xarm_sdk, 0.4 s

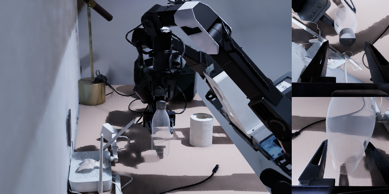R 303 123 91, 12 97 -20, 99 -12 0, 57. L 302 128 219, 0 0 -100, -65 76 0, 56. Camera 596 1406 632, -18 -93 -31, -98 19 0
right.set_servo_cartesian([303.0, 122.8, 91.4, -179.0, -78.4, 81.9])
right.set_gripper_position(478)
left.set_servo_cartesian([301.8, 127.6, 219.4, -179.9, 0.2, -139.8])
left.set_gripper_position(469)

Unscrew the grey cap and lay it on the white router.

right.set_servo_cartesian([303.1, 122.9, 91.4, -179.2, -78.4, 82.1])
right.set_gripper_position(139)
left.set_servo_cartesian([304.9, 133.0, 190.0, -180.6, 0.3, -139.8])
left.set_gripper_position(404)
